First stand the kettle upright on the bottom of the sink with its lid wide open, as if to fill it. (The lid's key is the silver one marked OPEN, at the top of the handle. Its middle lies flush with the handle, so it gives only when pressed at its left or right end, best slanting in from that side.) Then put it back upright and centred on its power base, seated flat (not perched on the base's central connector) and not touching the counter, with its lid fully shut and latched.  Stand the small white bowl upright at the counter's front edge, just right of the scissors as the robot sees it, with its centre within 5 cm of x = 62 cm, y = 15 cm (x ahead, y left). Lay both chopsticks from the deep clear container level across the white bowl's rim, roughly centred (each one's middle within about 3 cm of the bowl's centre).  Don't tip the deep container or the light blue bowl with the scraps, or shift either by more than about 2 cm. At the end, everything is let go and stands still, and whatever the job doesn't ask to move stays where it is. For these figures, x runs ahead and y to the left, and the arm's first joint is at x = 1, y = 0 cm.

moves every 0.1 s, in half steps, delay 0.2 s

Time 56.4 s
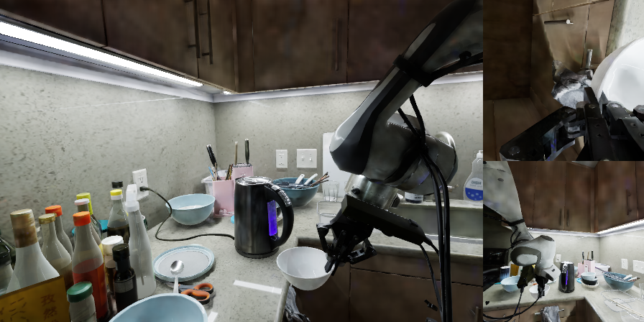C509 R539585369462592506410462521005e607450293

R349526583507506503495
R386542571505506504495
R415554560506506506495
R443552552506506506495
R459546544508506505495
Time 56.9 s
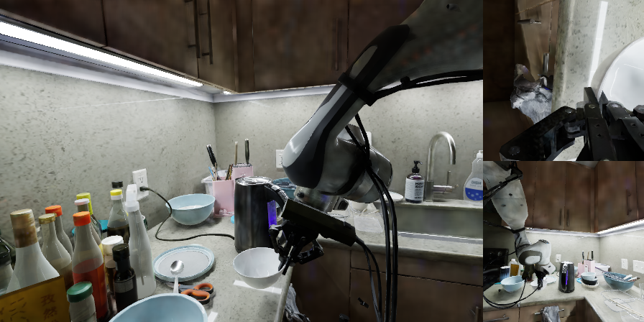C509 R518590375463593505410463521005e597455306

R466534540509504506495
R469524538510504508495
R470510535510504508495
R475502535507504507495
R478502533506502506495
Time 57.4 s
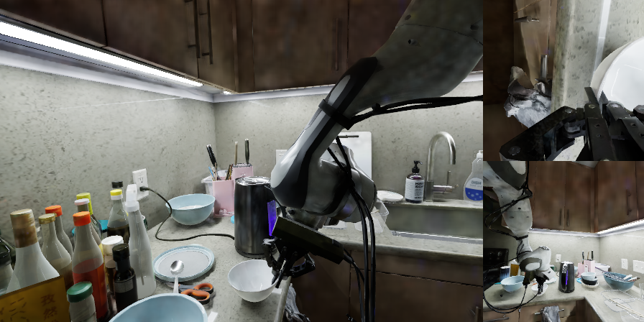C509 R516598377463593506410463523005e592459313

R478502533506502506495
R480502532506502506495
R480502532506502506495
R482502528506502506495
R485500521505502504495
R490500511
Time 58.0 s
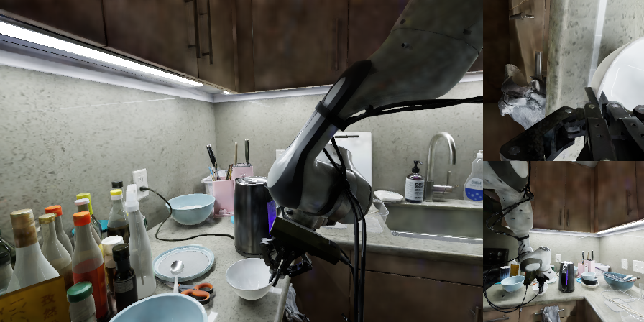C509 R514598380462592508411461523005e591460315

R495498503
hold
R502498496
R504498495
R504498495
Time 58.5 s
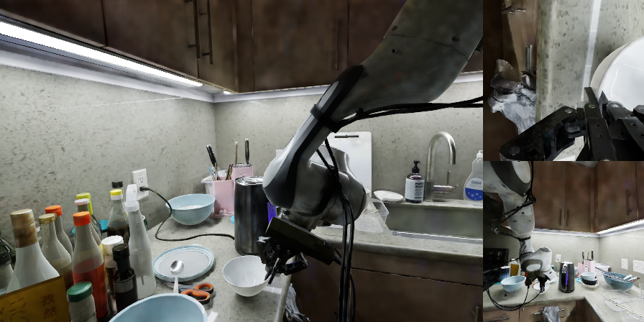C509 R512598381461592509411460523005e591461317

R504498495
R504498495
R504498495
R505498497
R505498497
R505498497
R505498497
R505498497
R505498497
R505498497
R503498498
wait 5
R498498501500500500529
R498498501500500500529
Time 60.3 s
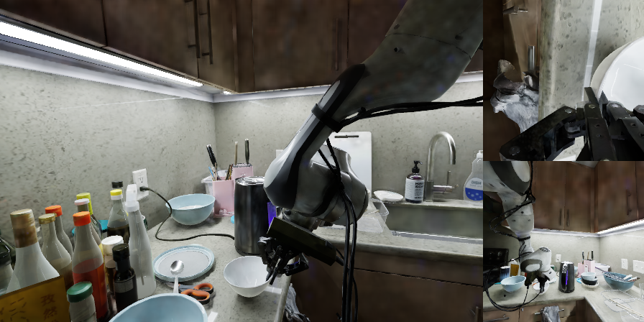C509 R513598381461592509411460522005e591461316

R498498501500500500528
R498498501500500500518
R500500500500500500509
hold
R505490497
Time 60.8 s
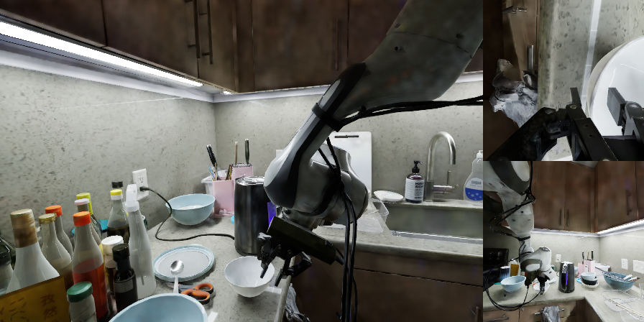C509 R513598381461592510411460522034e591460315

R510480496
R525448494
R539420490
R572392490496500498500
R602372493494502494500
R637382504494504490500
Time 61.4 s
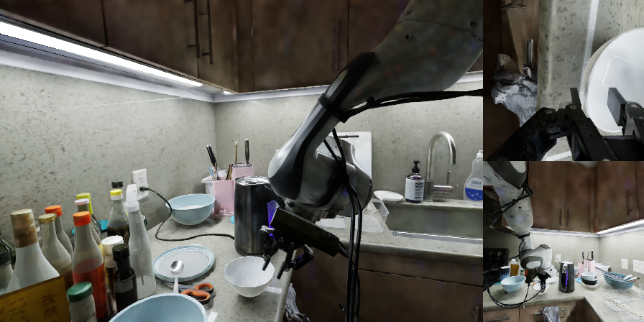C509 R516590382460591511411459522034e596457310

R662398517492504486500
R674422533489506483500
R674440545488506481500
R665456567490508480500
R652466584490508480500
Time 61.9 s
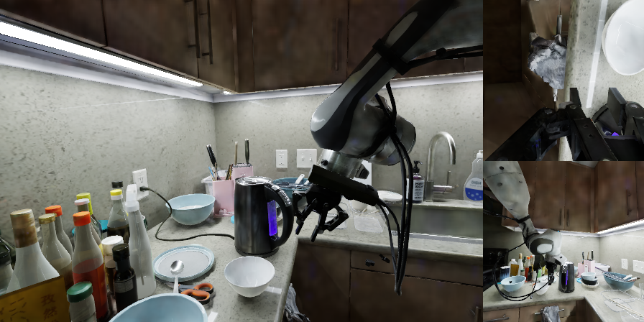C509 R543571389466594509410465524034e609450296

R637474606490508480508
R627478624488506481508
R618488643487506480513
R612498656487506480506
R607510667486506478511
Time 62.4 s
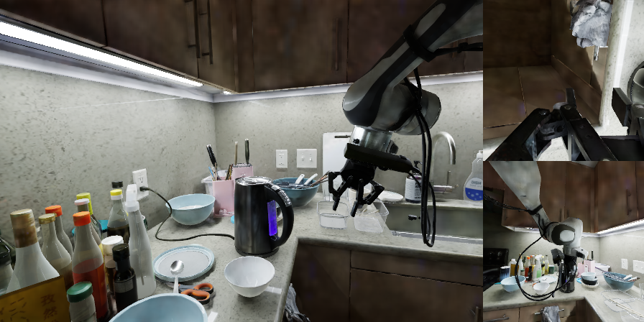C509 R571563405476597507408475529043e613450298

R604516673486506478506
R603518676486504478511
R605518680486504478505
R607518678486504478510
R607518678486504478505
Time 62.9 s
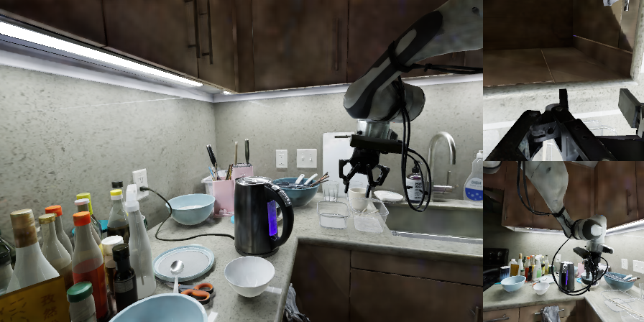C509 R591560432486599504407485534060e612456317

R597518663487504480509
R586520649487502480505
R565522615491500482505
R547522591493500485500
R530522559495498489500
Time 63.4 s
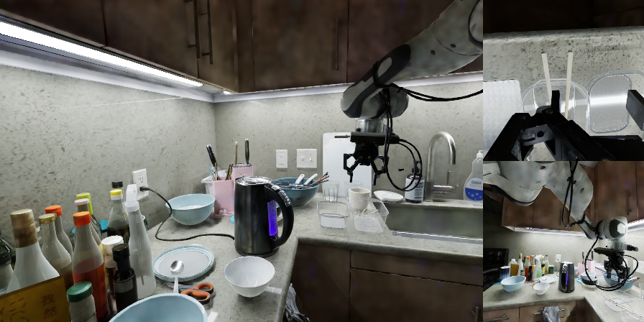C509 R607560456494600499408495538069e612469337

R519518538495498492500
R517516523495498492500
R514514515495498492500
R515514512496500493500
R516516511496500493500
